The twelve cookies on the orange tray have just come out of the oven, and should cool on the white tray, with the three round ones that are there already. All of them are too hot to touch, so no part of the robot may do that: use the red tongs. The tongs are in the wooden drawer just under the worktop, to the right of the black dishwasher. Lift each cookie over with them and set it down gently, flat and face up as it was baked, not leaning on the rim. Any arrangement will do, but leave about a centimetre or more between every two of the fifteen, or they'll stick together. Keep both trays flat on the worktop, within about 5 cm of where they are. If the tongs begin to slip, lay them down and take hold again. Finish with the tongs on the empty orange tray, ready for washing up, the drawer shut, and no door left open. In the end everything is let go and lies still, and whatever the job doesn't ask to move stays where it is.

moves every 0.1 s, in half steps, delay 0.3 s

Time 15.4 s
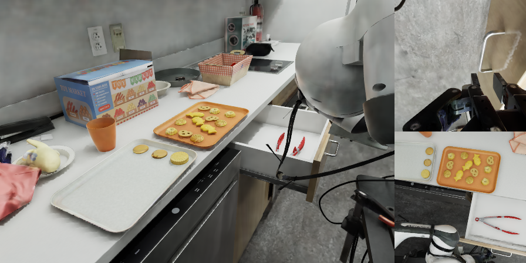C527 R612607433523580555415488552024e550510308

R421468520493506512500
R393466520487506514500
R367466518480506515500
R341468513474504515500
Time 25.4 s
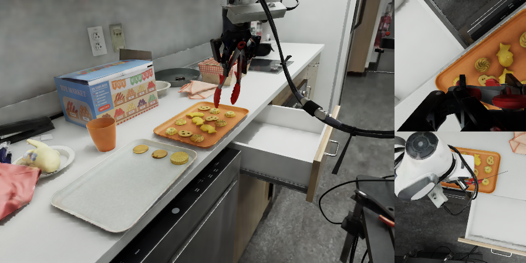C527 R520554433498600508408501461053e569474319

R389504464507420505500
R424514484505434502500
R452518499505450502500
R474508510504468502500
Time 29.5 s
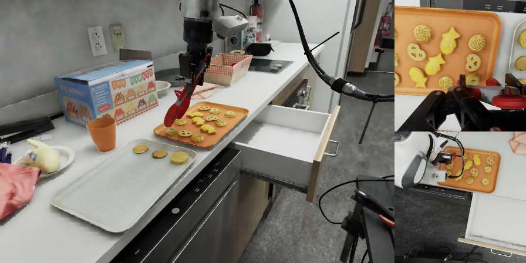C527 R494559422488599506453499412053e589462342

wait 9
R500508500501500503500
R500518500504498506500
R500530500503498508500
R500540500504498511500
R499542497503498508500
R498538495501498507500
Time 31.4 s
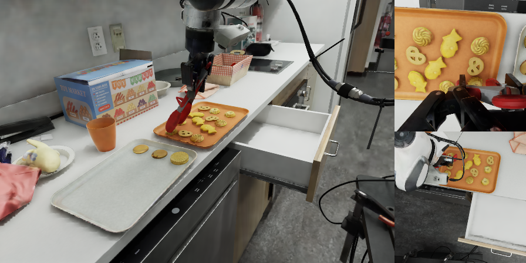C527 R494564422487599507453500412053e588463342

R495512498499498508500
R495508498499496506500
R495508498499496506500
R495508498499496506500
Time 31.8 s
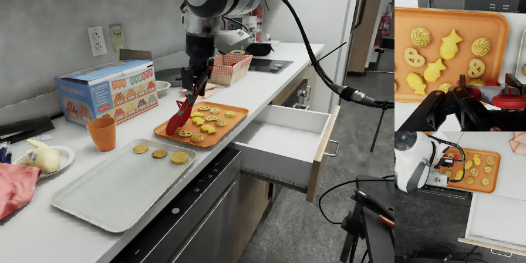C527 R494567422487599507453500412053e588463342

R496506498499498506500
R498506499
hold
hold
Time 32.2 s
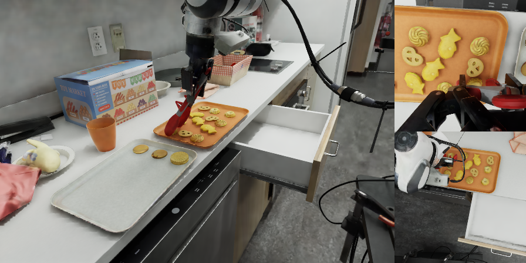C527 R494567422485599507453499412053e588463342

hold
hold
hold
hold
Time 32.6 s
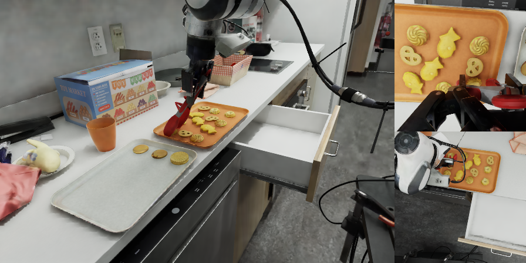C527 R493568422484598507454499411053e588463343

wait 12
R503498499500500500483
R502498501500500500483
R502500501500500500486
R502500501501500498490
R500486500501500498490
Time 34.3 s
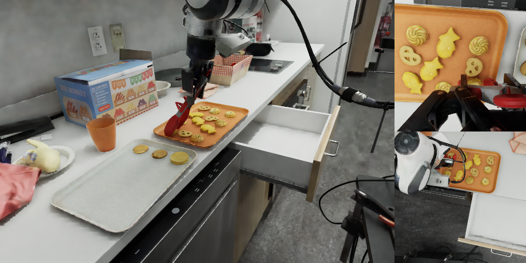C527 R493568422484598507454498411048e588463343

R500470500501500498490
R493444490501498498490
R489424480501496498490
R459432434500494496490
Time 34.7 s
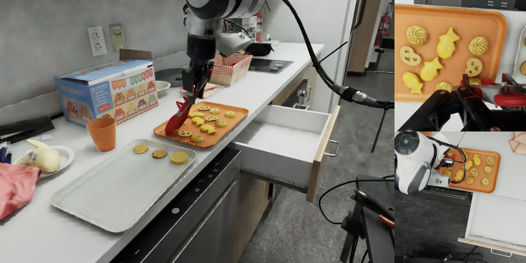C527 R494567422483598507454498411045e588463342

R433448394501492494490
R409472359501490494490
R399490344503492493490
R398498345503492493490
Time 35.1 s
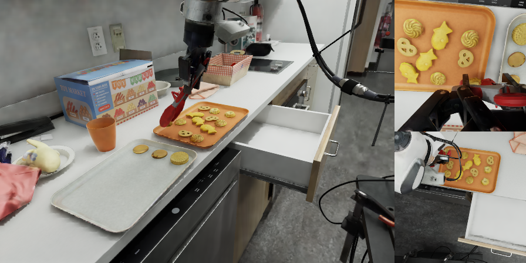C527 R490559417481598506456497410045e591461340

R399500353503494493490
R398500361505494493490
R395502366506494492490
R392506369506494492490
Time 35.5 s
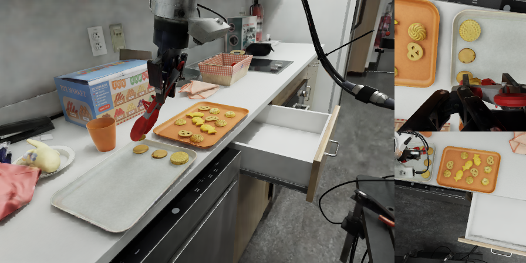C527 R475556391480598503462495408045e589460334

R388508367506494492490
R402530395506496492490
R418552422506496492490
R447562466508498492490
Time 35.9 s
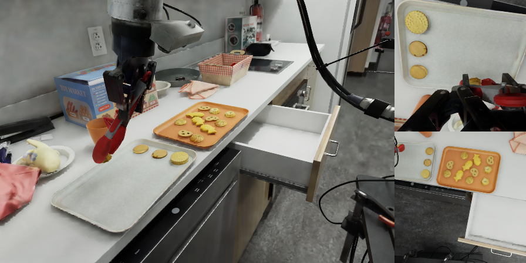C527 R460554366479598502467495406045e585462329

R466562498508500492490
R476550514509502495490
R479540517508504497490
R482526516507504499490
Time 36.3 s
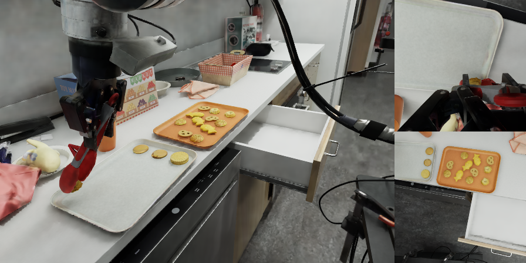C527 R451560351481598500471495404045e578467326

R482516516507502499490
R485510515507502499490
R485510515507502499490
R485510515505502498490
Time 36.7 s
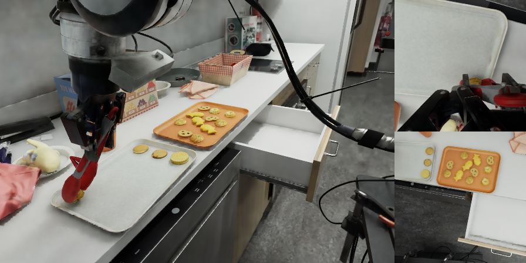C527 R450565352482598501471495404045e575469326

R487510514505502498490
R487510514505504498490
R491508511505502498490
R493504506
hold
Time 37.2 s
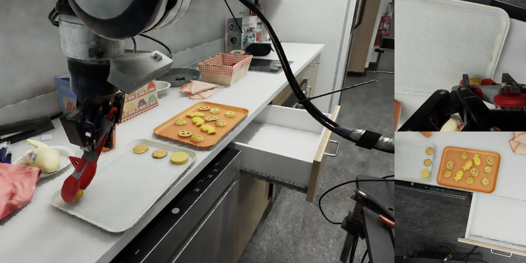C527 R449565352482598502471496404045e574469326

hold
R504496495
R506496496
R508498497
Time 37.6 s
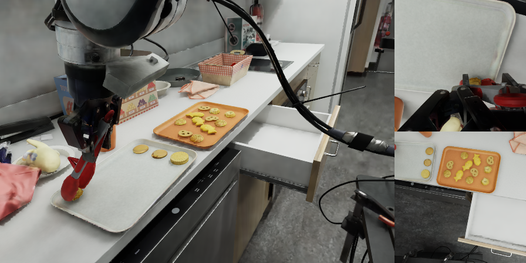C527 R448566354482598504470498405045e573471326

R508498497
R505498498
R505498498
R504498500
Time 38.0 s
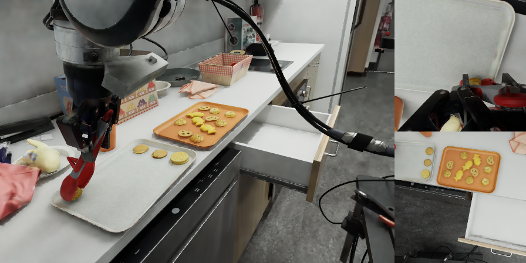C527 R448566354482598504470499405045e572471326

R503498499
R503498499
R503498499
R503498499
R503498499
R503498499
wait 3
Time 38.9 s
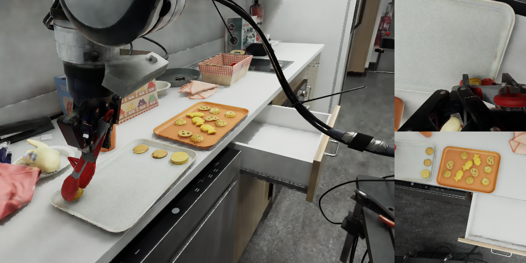C527 R448566354483598504470499405045e573471326

hold
R505506498
R508510497
R505508498
R503506497
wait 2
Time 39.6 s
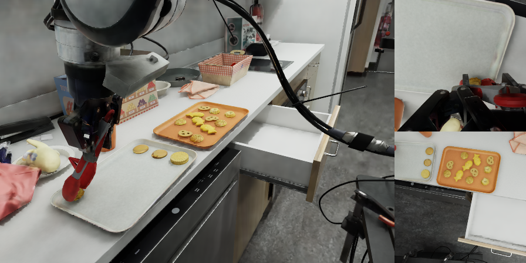C527 R449567354483598504470499405045e573471326

hold
R501500498499500502514
R500500500499500502506
R500484500499500502506
R498468499
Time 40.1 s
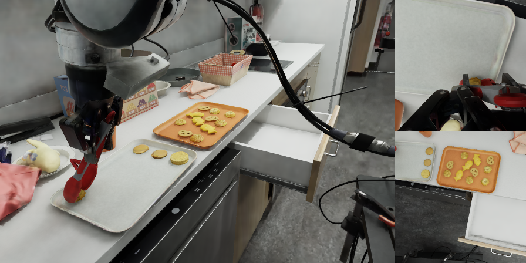C527 R449567353483599504470499405045e573471326

R507444514499504502500
R517426527500506500500
R550440579499510497500
R577460624499512497500
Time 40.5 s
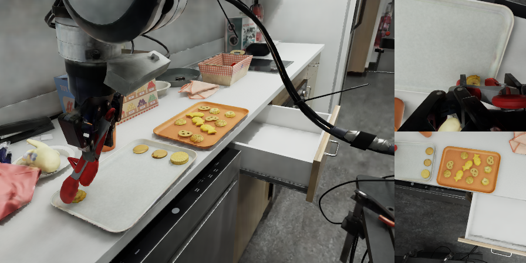C527 R449565353482598504470498405051e574470326

R601486658499514497500
R612504672499512497500
R613510670499510497500
R605508662497508501500
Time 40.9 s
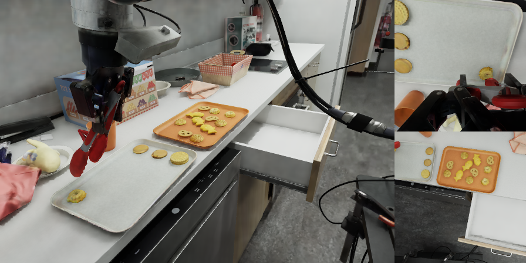C527 R455556365482598506464499407051e579466328

R599506657497508503500
R595504656496508505500
R593504657498508505500
R592504659498508505500
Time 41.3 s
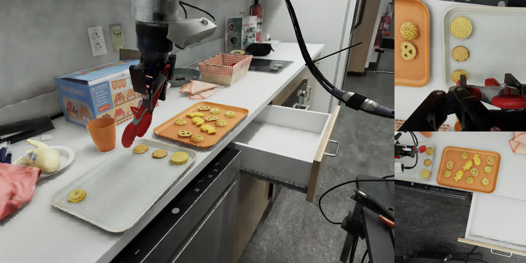C527 R473557393486599508456501410051e585462334

R584506651498508505500
R577506648498508505500
R550520610498506505500
R522534578
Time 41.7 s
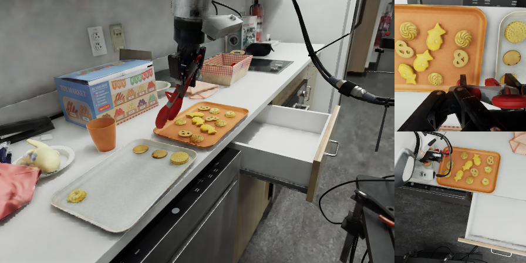C527 R490557418487599509450501413051e589462340

R493532541
R477524523
R471514516
R472506514
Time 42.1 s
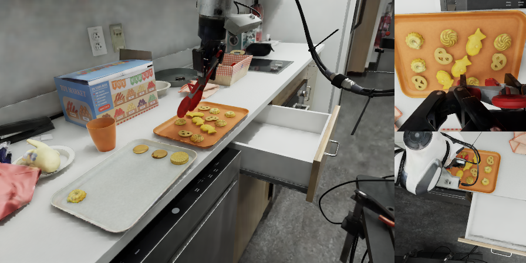C527 R503559434487599508445500416051e591462345

R472502514500496504500
R472502514500496504500
R476502514
R484504512
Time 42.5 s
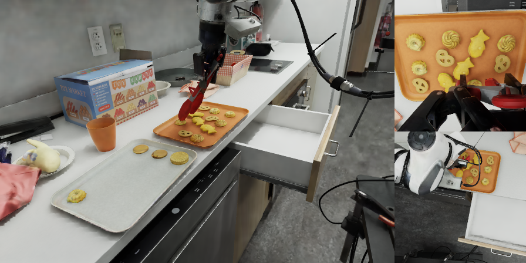C527 R503561435487599508445500416051e590463345

R491504509
R498502505
hold
R504498500
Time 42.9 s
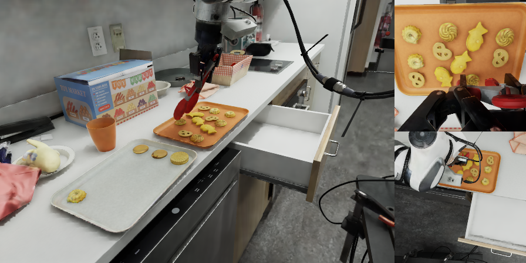C527 R499561436485599508447499415051e588464346

R503496497
R502498495
R502498495
R502498495
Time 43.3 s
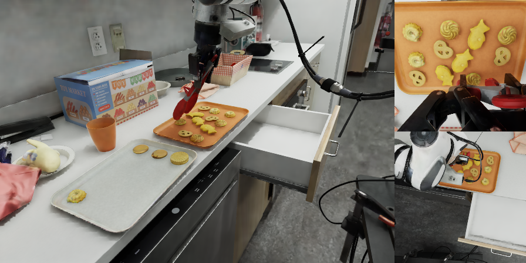C527 R499562437485599508447499415051e587465347

R504498495
R503498497
R503498497
R503498497
R504498495
R504498495
R504498495
R504500495
R504500495
R504502495
R503502497
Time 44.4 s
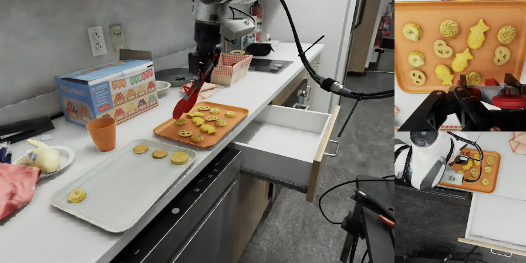C527 R499561437485598508447499415051e588465347

hold
hold
hold
hold
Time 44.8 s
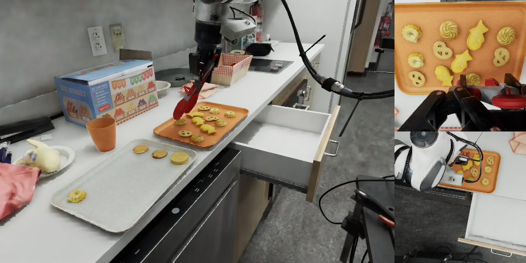C527 R499561436485599508447499415051e588465347

R499508502
R499516502502500501500
R499522502
R497526503
R495528507
R492528508
R491522509
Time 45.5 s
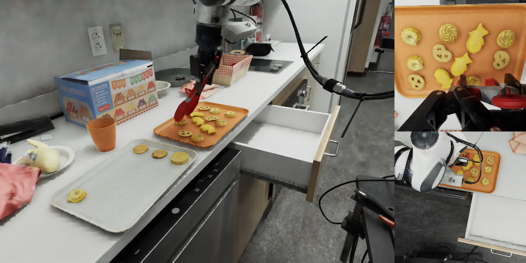C527 R500563436485599508447499415051e588464347

R491516511
R490512513
R490510513
R491510511
